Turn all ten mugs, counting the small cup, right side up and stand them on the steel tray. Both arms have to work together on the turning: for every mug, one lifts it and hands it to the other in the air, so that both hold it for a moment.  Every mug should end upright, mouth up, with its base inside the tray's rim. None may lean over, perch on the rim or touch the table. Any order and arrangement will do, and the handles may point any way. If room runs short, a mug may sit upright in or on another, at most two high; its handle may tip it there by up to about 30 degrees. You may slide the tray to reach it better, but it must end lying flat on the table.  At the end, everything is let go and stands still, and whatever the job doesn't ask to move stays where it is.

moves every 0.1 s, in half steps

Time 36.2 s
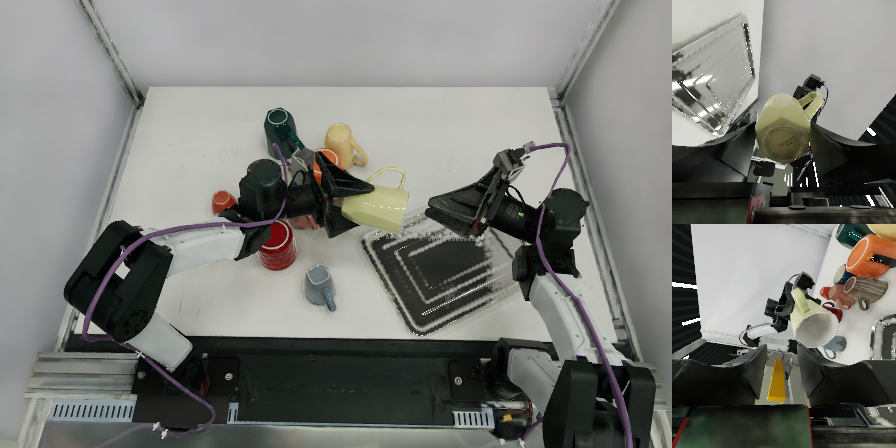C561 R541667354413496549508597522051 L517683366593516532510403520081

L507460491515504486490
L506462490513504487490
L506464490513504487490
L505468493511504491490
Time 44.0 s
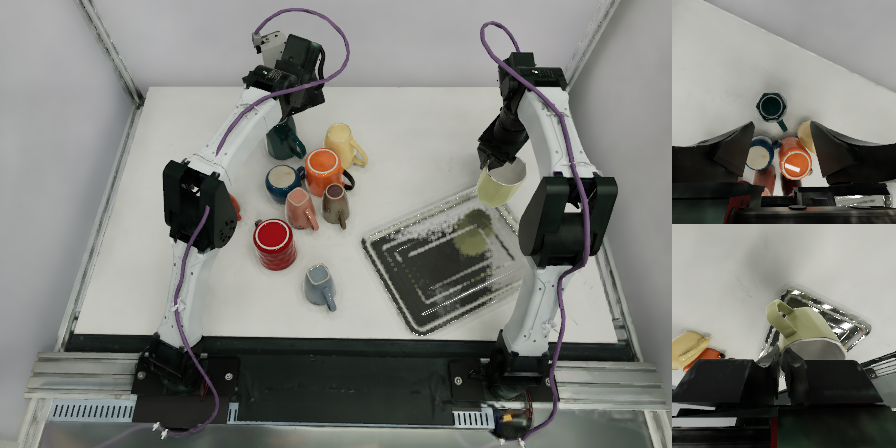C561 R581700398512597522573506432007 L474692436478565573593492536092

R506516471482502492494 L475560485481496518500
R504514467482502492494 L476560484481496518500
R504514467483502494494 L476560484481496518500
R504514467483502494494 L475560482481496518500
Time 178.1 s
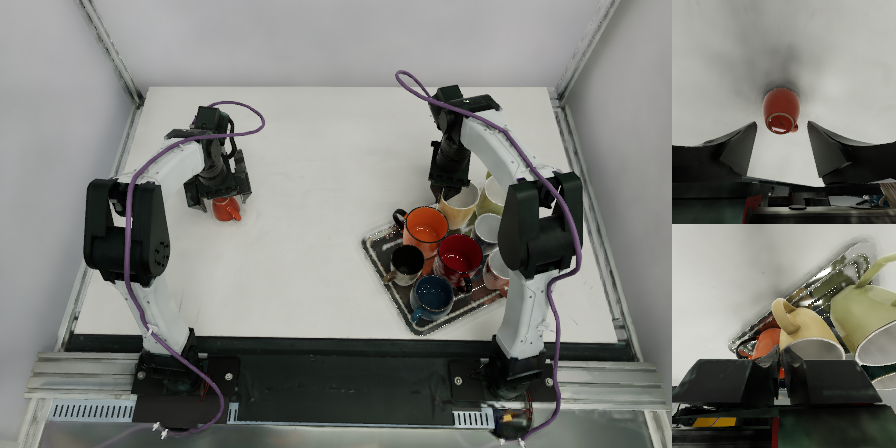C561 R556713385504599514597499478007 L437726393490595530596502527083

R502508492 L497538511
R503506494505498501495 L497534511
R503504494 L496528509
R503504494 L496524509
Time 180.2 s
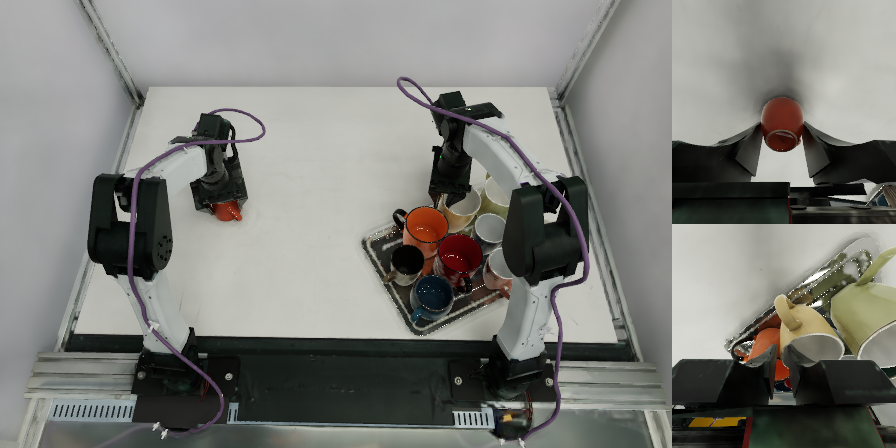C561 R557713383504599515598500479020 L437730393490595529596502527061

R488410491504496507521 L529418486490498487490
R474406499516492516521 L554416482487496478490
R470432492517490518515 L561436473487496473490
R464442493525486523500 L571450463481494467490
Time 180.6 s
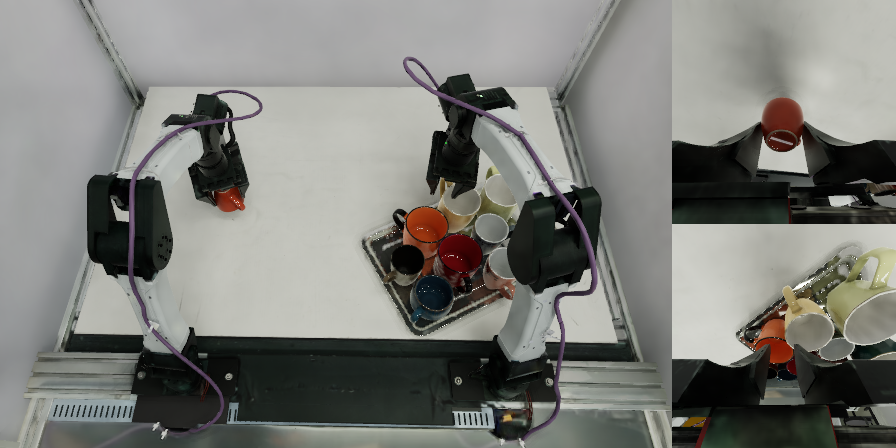C561 R555701384498597522598506481040 L441720393498597524595495530061

R457454498531484526500 L585458459476496463490
R459470501527486522500 L577462469481496467490
R452470505536484525500 L583462472480496466490
R448468510542484529500 L588470464475494461490
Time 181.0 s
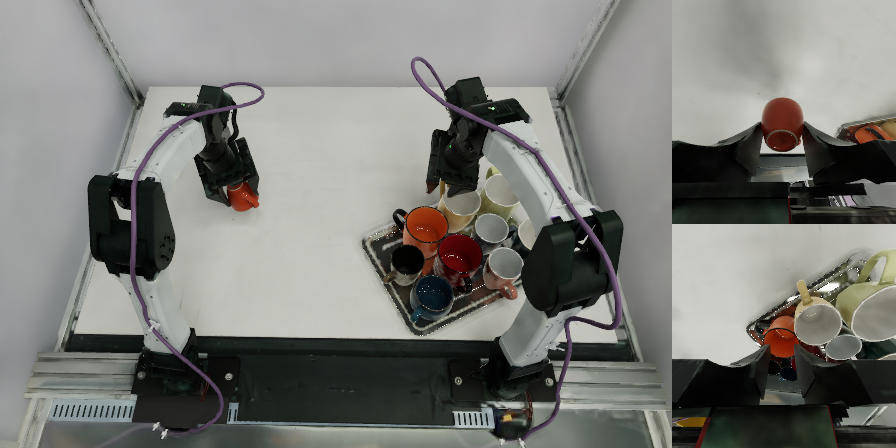C561 R552696381490594532598515486040 L450714390510598517593484534061

R456476507535486524500 L570478468477496469490
R452464509540484528500 L579472468478494467490
R446458515546482531500 L585466467476494463490
R454474508536486525500 L573470474480496470490
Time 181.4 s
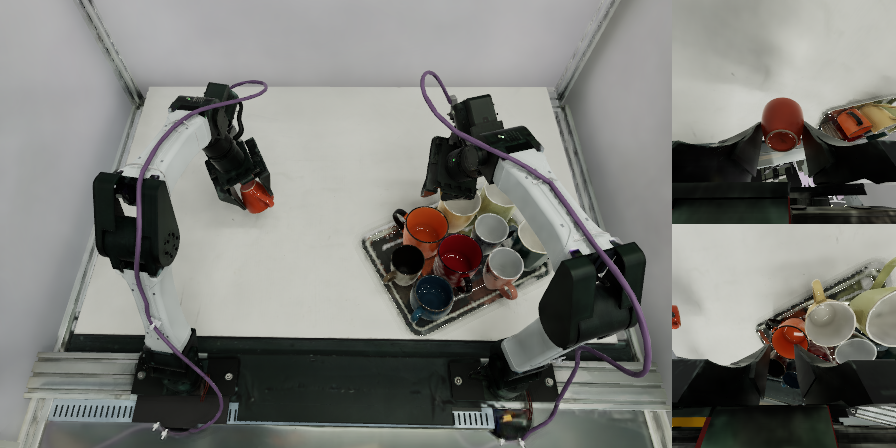C561 R549695377477586546596528495040 L460710386526596506588474540061

R449464504539484531500 L580464474477496465490
R444454512545484534500 L585462471475496461490
R452464509536486530500 L572468476479496468490
R448456507539484531500 L582462473477496465490
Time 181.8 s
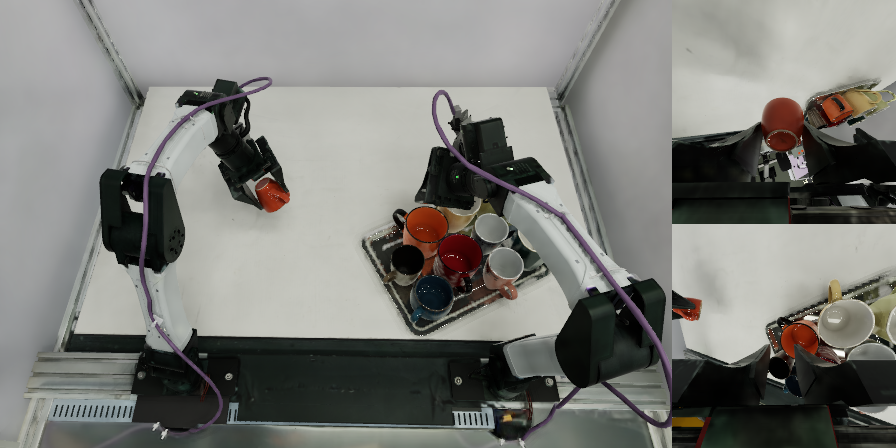C561 R545693374467577555593537504040 L468706384537593500583467545061

R443446510544484535500 L589456471475496461490
R451458508536486530500 L575462477480496466490
R448452503540484532500 L583456475478498462490
R446440506545482536500 L587452474473498458490
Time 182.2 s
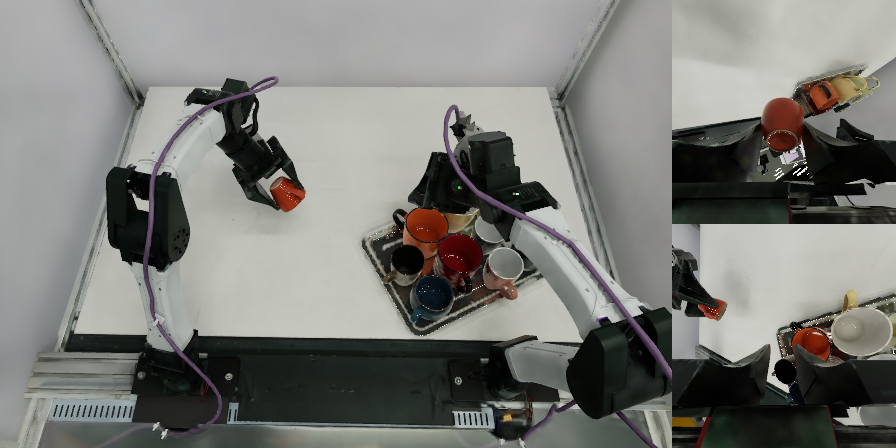C561 R541690372455562565587546517040 L479702382551586492576460551061

R452452505536484530500 L574458480477498465490
R451444499540482532500 L583454479477500460490
R449436500545482534500 L587448479476498456490
R455448499538484529500 L574452484482500462490
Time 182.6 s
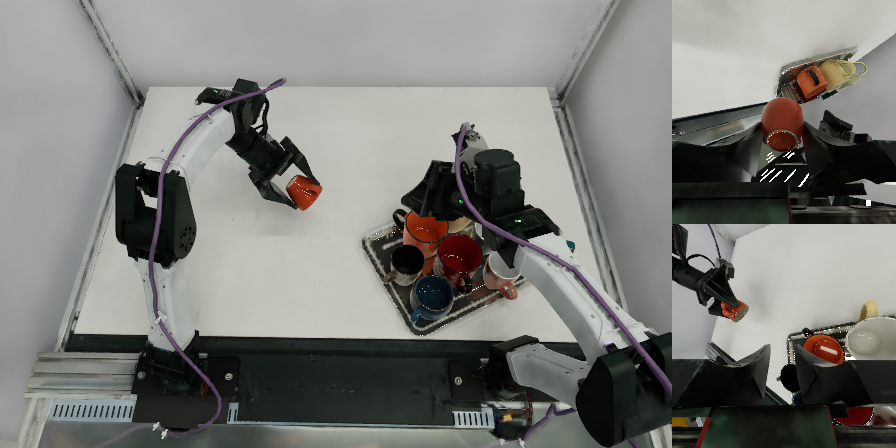C561 R537687370445546570580552529040 L488697380562577485568455558061

R454442492542482531500 L583446484480500458490
R452432493546480535500 L589442485478502455490
R459444494539484531500 L573450490483502459490
R458438488542482531500 L579444488479502457490
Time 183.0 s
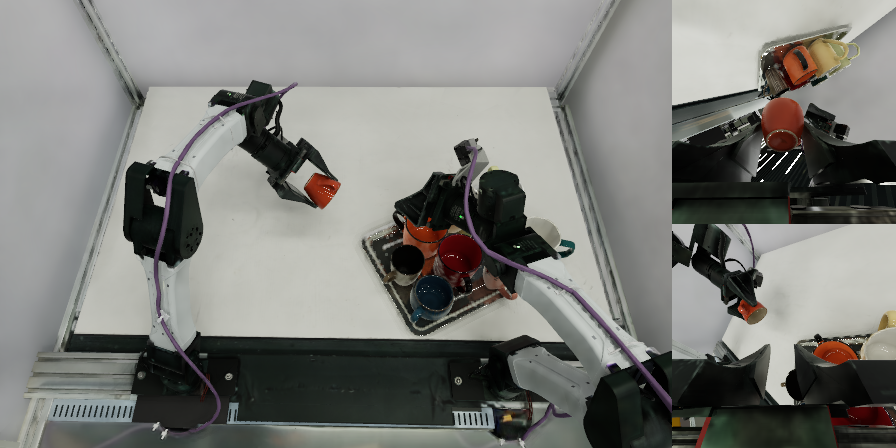C561 R533685367437529572573555541040 L497693378572566479561452563061

R457428486545480534500 L578438487478502455490
R461436486541482530500 L567444488481502460490
R464440482540482528500 L568446486479504461490
R466438485539482526500 L561450485478506462490
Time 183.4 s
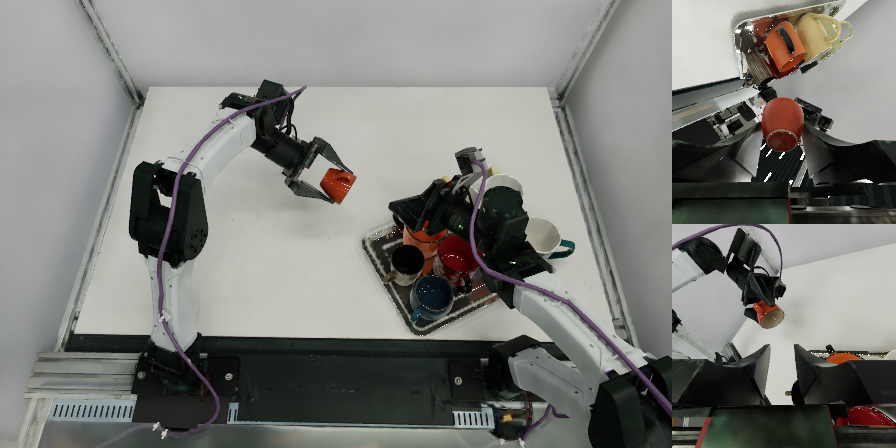C561 R529681365431512571564555553040 L505687378581554475554450568061

R467444483536484525500 L555456486479506464490
R471448482533484525500 L549460485480506466490
R477450488526488520500 L536466486487506473490
R482456492522490517500 L529470486486506476490
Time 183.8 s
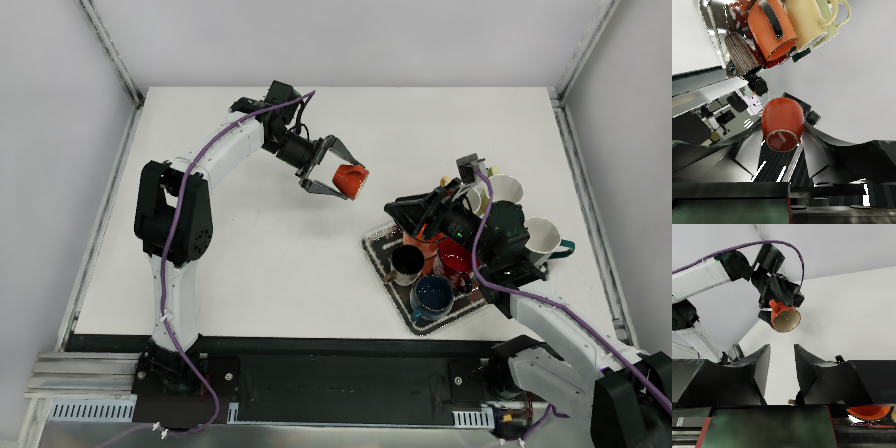C561 R527678363427499568557553562040 L511684378585544472549451572061

R484464496520492514500 L525470483488508479490
R484476493516492511500 L524472481488508479490
R484484493513492511500 L526472480488508479490
R484482493513492511500 L526474480488508479490
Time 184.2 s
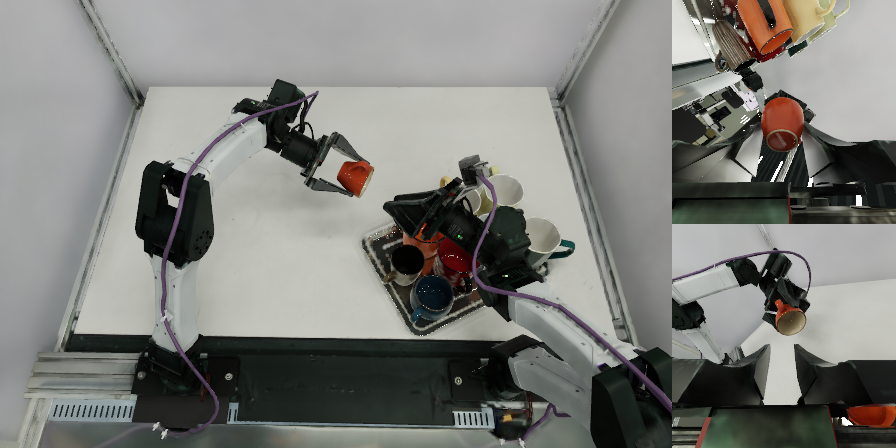C561 R526677362426492567555551566040 L513681378587540471546452574061

R484480493513492511500 L523474480488508479490
R487482494511494510500 L518476480491508480490
R488482495510494508500 L512478481493508483490
R489484497507494508500 L509478481495510484490
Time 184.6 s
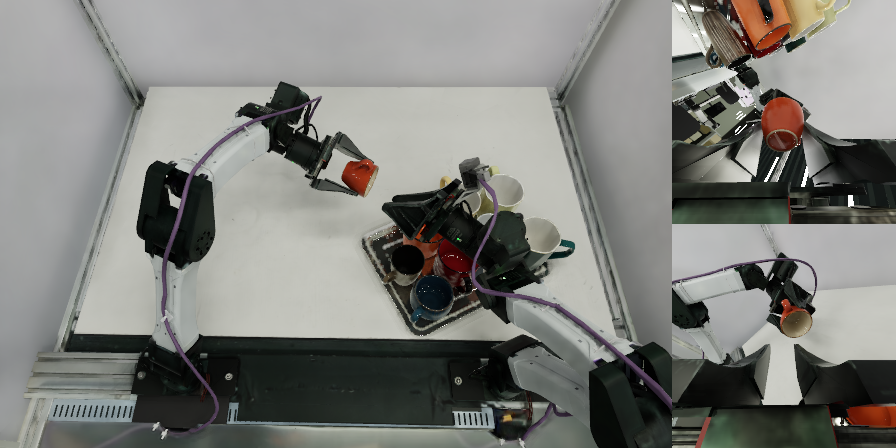C561 R526676362426488566553550569040 L515681378588536470545454577061

R490486499506494506500 L507478480498510485490
R490490499503494505500 L507480480499510487490
R492492498502496503500 L506480483499510487490
R494492497 L506482483500508488490
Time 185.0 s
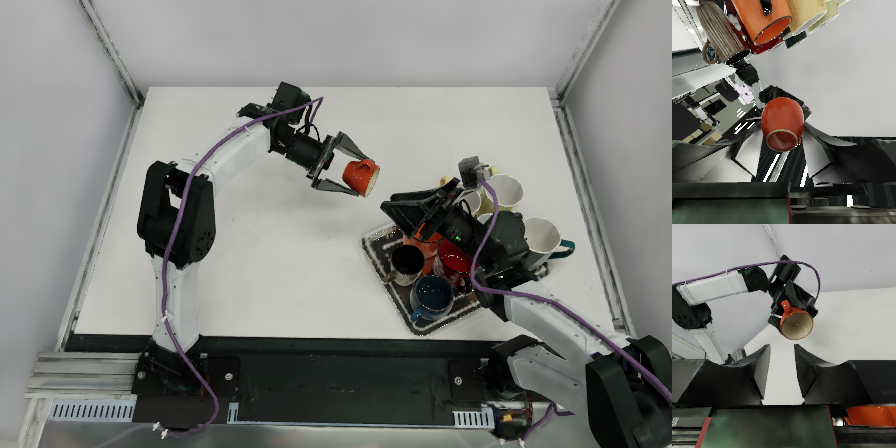C561 R525675362425486565551550570040 L516679376589533468545454576061

R496492498 L503486489501506490490
R499496498 L500492493501504495490
L498496497
hold
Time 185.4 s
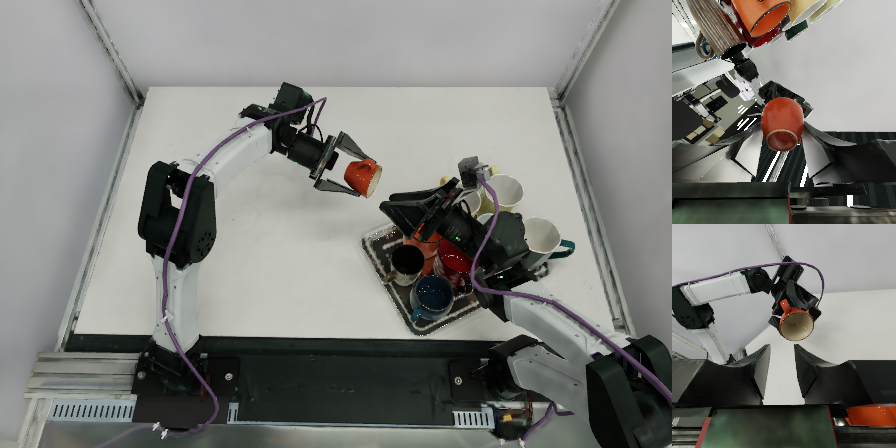C561 R524674361425485564550550570040 L516678375589530466545452575061

hold
hold
R483488519504502500500
R467478535507506500500
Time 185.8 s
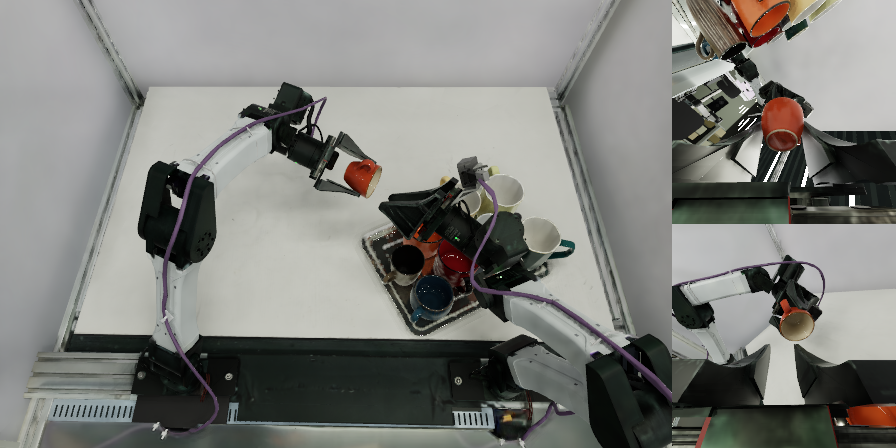C561 R523675362424486564550550571040 L516678375589530466545451575061

R448476549507506500500
R442468559511510503500
R450466553511510503500
R458468548511510503500
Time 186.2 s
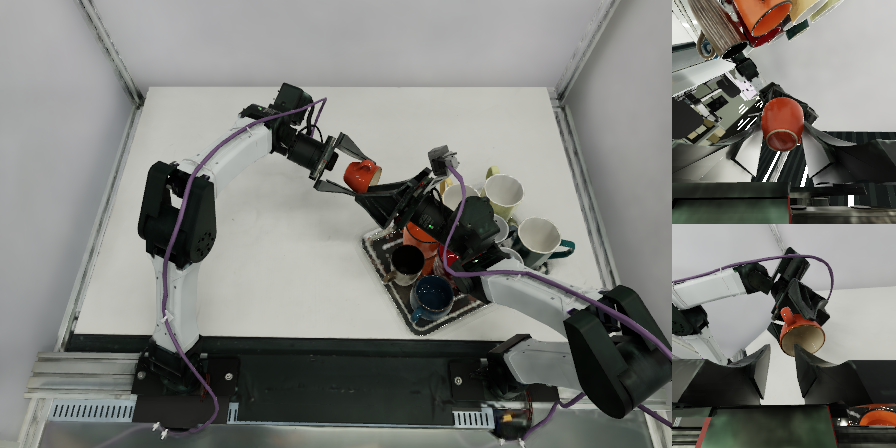C561 R513676367423488563549552570040 L516678375589530465545452575061

R481476530508508502500
R497484518507506500500
R506486510507506500460
R506486510507506500460
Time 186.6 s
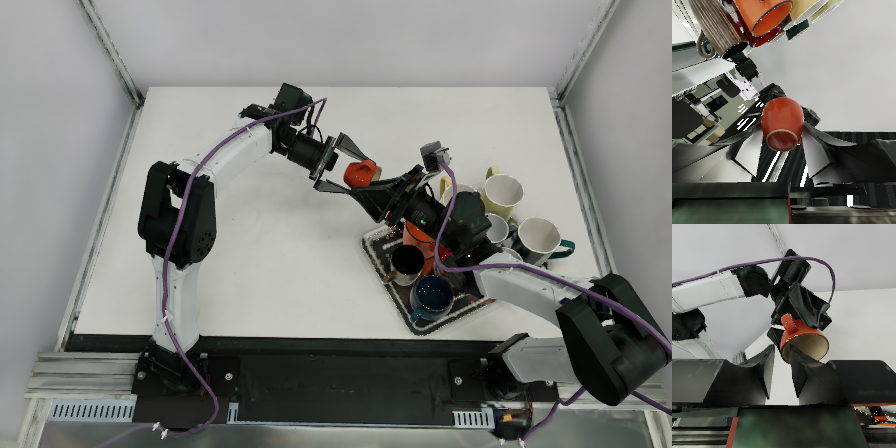C561 R511675369424487563549552570027 L516678375589530465545452575061

R506486510507506500474
R503486505504502502493 L502500503
R503486505504502502493 L502500503
R503486505504502502493 L502500503
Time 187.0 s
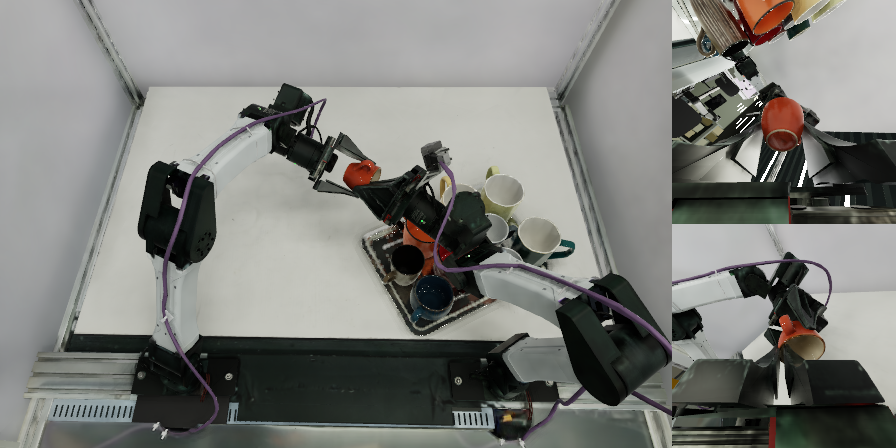C561 R511675370424487564551550570008 L516678375589530465546454576061

R503486505 L502500503504498500532
R500486504 L502500503504498500532
R500488504 L502500503504498500529
R499488503
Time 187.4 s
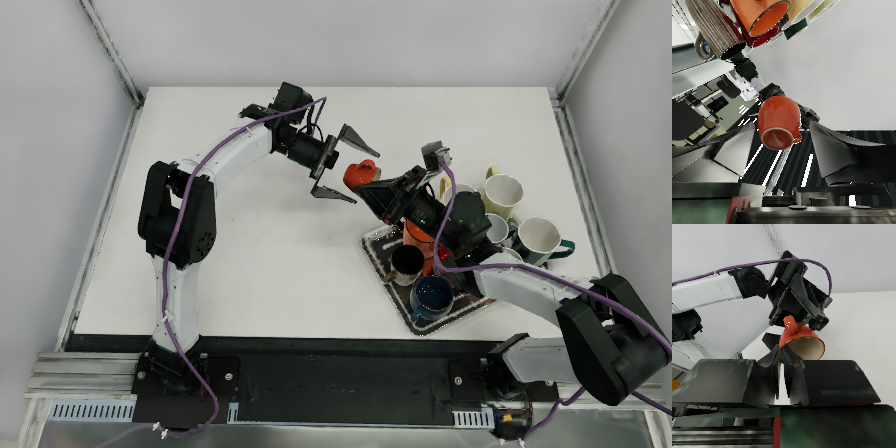C561 R511675370425487565552550570006 L516678375589530466545450574091

R499486503
R499488503 L498504497
R498488501 L498504497
R502492499 L496506498
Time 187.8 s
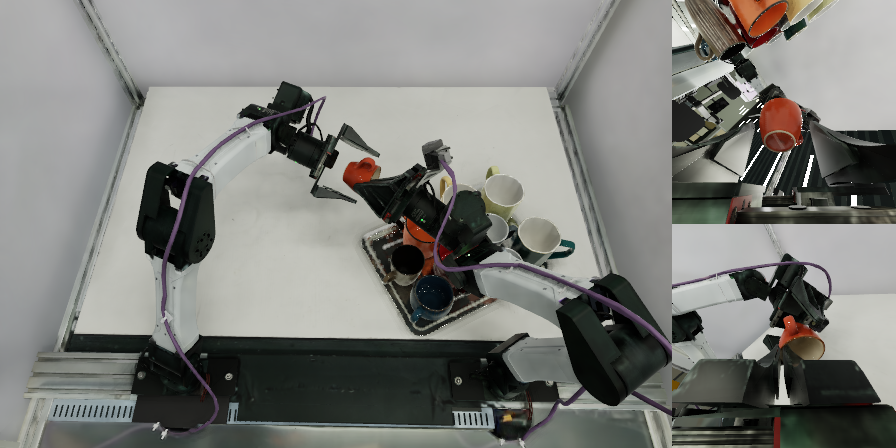C561 R511674370425486565551550570006 L516677375589530467545450574091

R502498496 L496504500
R504500495 L494504501
R506502494 L492504502
R516520491493496483496 L476502510499498505500
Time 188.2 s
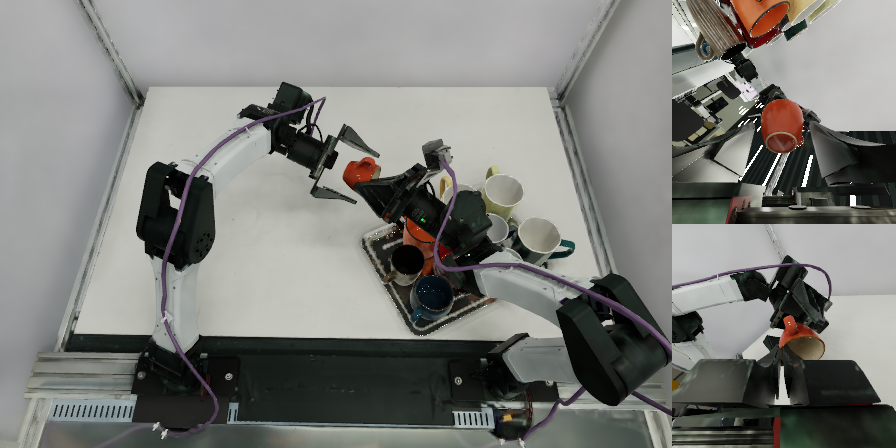C561 R511674370425486564551550570006 L516678375589531466545451575091

R527538487485494470496 L462502518502496508500
R521558485476492456496 L455490515511494507500
R508570486474490448496 L455480515517494506500
R498592489468492442496 L465474507521494504500
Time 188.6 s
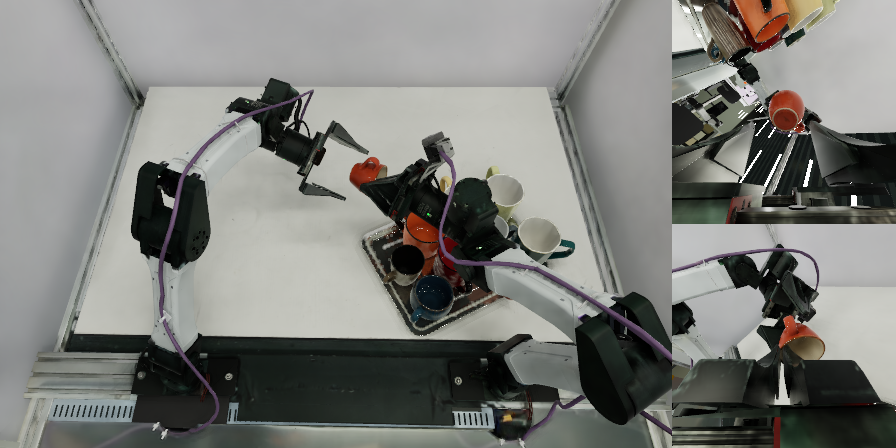C561 R514675370423500564557546568006 L510677377589535471544451575091

R502614492463496436496 L473464502524494502500
R506618487463496436496 L477460500524494502500
R509618483464496435496 L476466498524494502500
R514612480466494434496 L471478498521494504500
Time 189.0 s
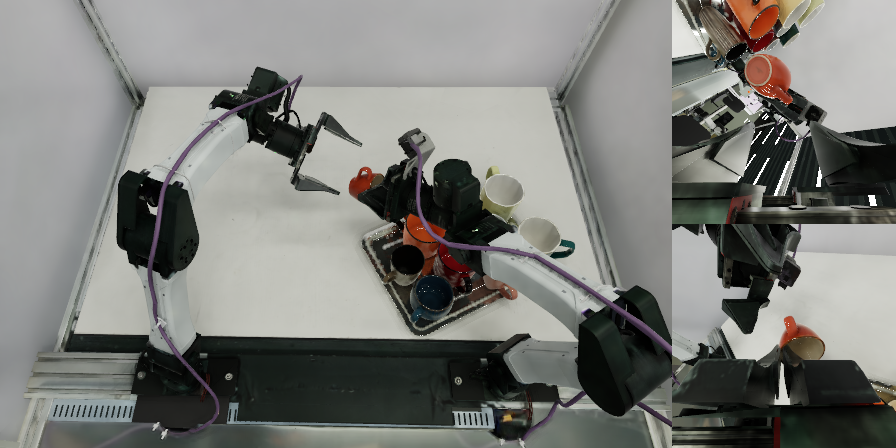C561 R513685370425527561566540564006 L508670376590538477542442570091

R517604478467494436496 L468486498519494505500
R521598476470494437496 L467490496519494505500
R524598474470494437496 L467490491517494506500
R527596470470494437496 L468490489517496506500
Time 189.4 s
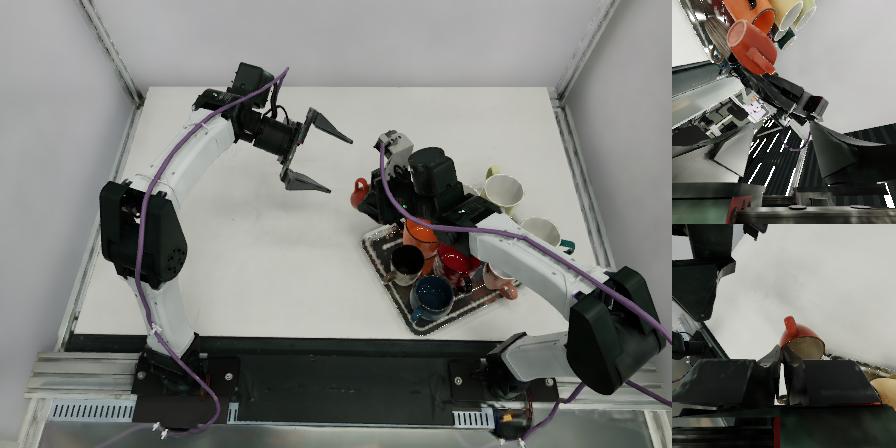C561 R513693370433551555573530562006 L503667375590542484541437566091

R529594471468492438496 L470490488517496506500
R531590470468492438496 L470494485517496506500
R535588468468492438496 L470500485516496507500
R534584464468492438496 L474504483518496508500
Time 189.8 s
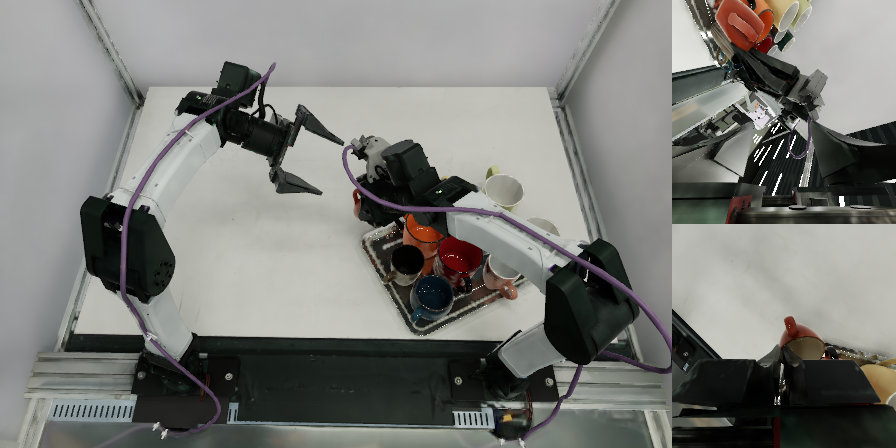C561 R513701370445569548577520561006 L500664372589544490541432562091

R537580460465490437496 L476506484519498509500
R539576461465490437496 L479512480519498509500
R544570460466490439496 L483514482519500509500
R543558459472492449496 L488518488514500508500
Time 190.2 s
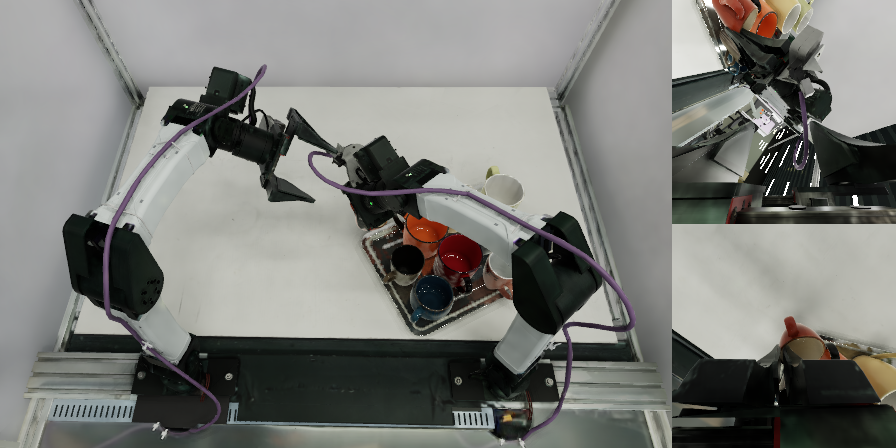C561 R513710370463586536578508562006 L497663367588548495542429556091

R544548456473494453496 L493518492514502508500
R542540457475494457496 L494522494513502506500
R538536462476494459496 L493522492513502506500
R538536462478494462496 L496518493512502505500
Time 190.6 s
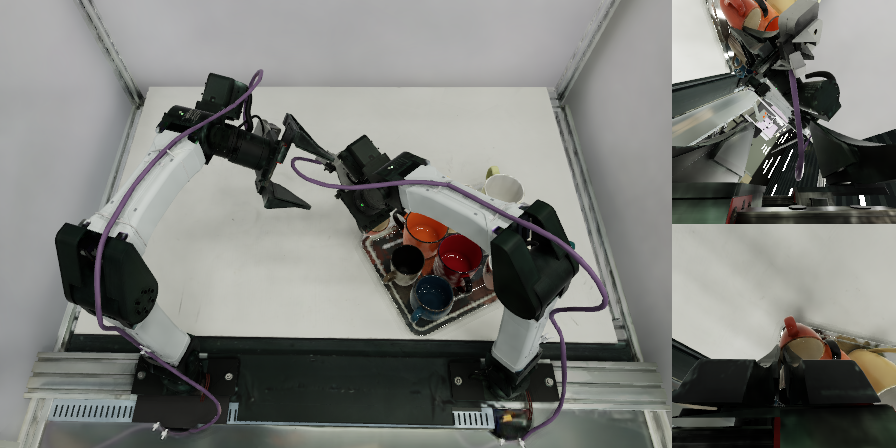C561 R514713369474592530578502562006 L495665365586551497544428554091

R536534463476496463496 L498512497511502503500
R533532465477496465496 L499512498508502502500
R527528470478496467496 L501514497505502501500
R530524468481496472496 L502514499
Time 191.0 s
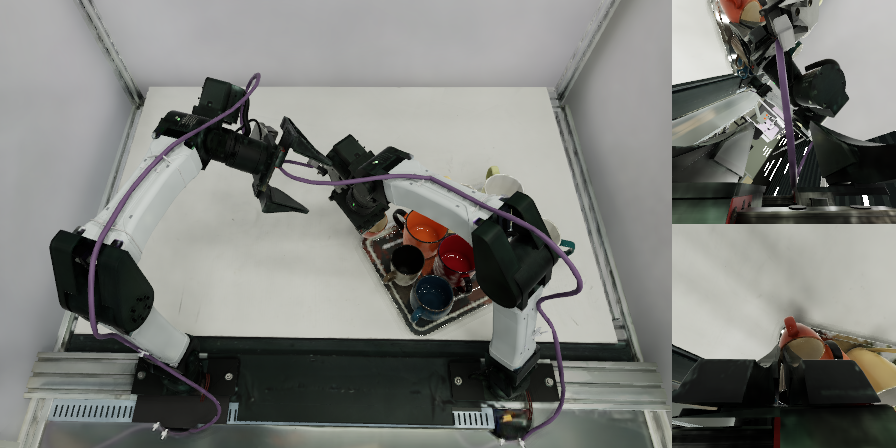C561 R513716369482595526578498563006 L494666363586552499544428554091

R534520464483498475496 L502510503
R539516463485498479496 L504508507505502501500
R537512464486498480496 L504508507
R534512466487498482496 L504508507
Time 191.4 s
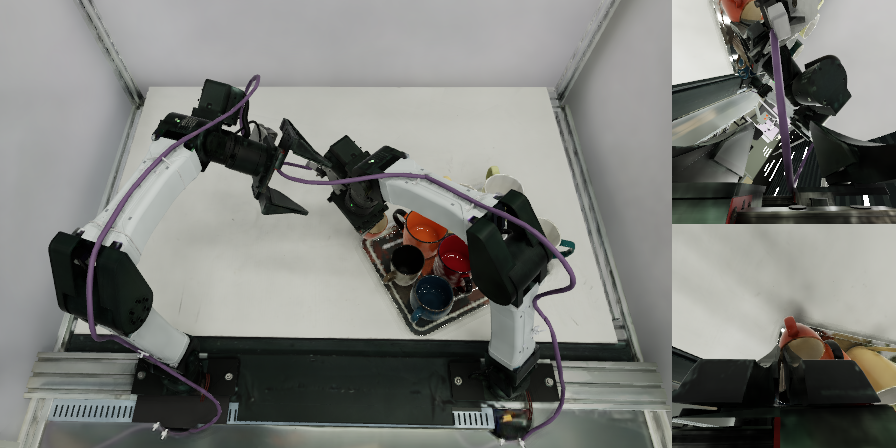C561 R514717369484596524578497563006 L494666363585552499545428553091

R533512465487498482496 L504506507
R530512468488498484496 L504506507
R526510473490498487496 L503506505
R520510479492498491496 L503506505
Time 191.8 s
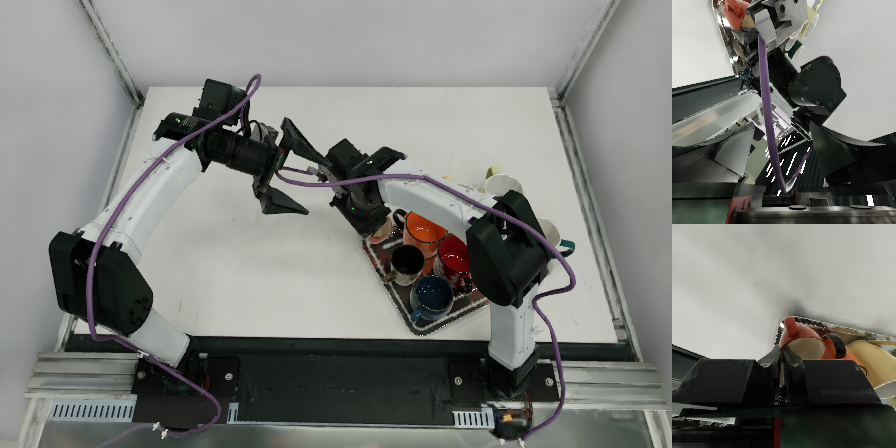C561 R516717366489597522577495563006 L494666363585552499545427552091

R515508486494498494496 L503506505
R510508489495498496496 L502506503
R506506494 L500504504
R504506495 L499502503
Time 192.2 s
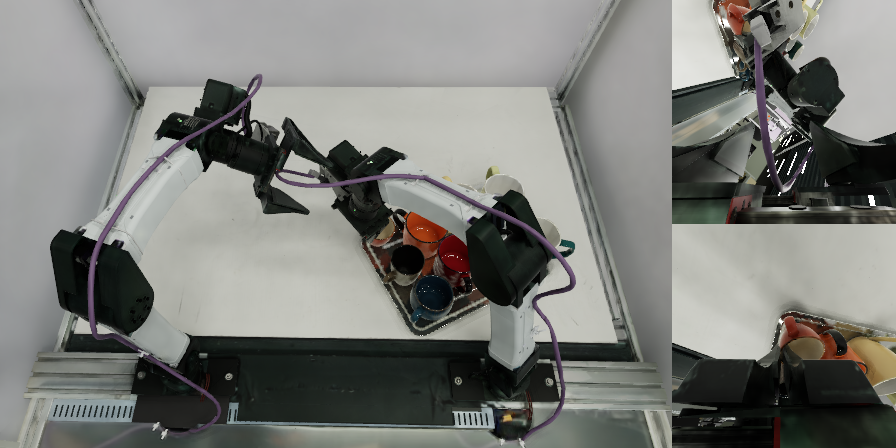C561 R517717365491598520577494564006 L495667364585552499545427551091

R503506498 L501500502
R502504499
hold
R497500502
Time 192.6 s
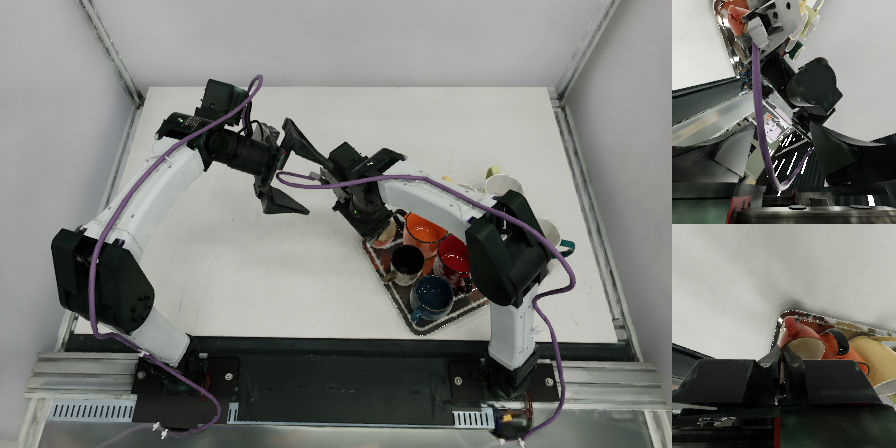C561 R518718364492598519576494564006 L495667364585552499546427551091

R497500502
R497500502
R497498502
R497500502
R497500502
R497500502
hold
R503502501503494505496
R508504498505486509496
R517508493505482509496
R518498492507482508496
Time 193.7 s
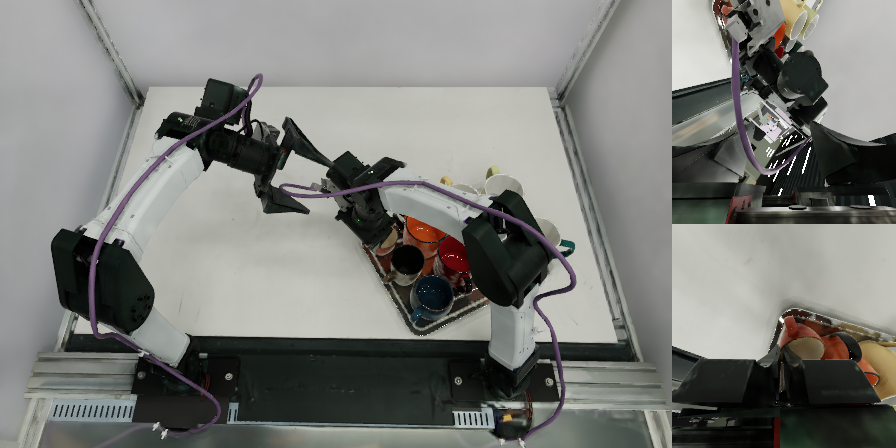C561 R520723362492598516573495569006 L495667364585552499545427551091

R513482502511486510496
R507478508513490511496
R502488508511494507496
R500500504507498505496
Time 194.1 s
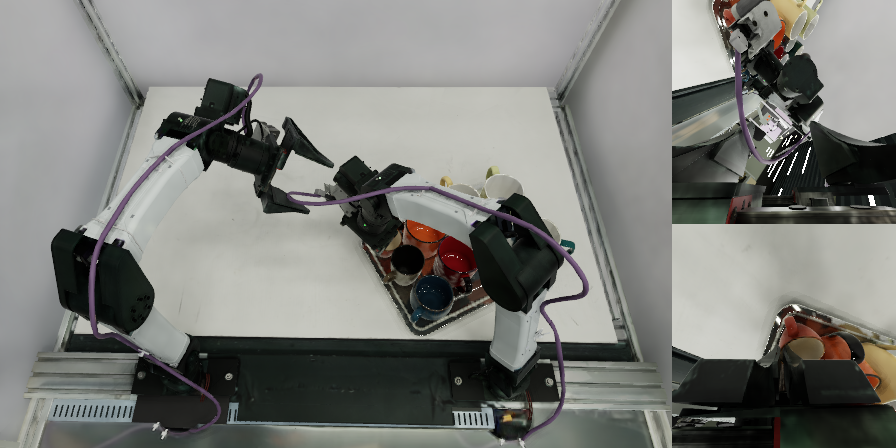C561 R522724361490598517570494572006 L495667364585552499545427551091

R499502505505500504496
R499506505505500504496
R500502504
R499496503
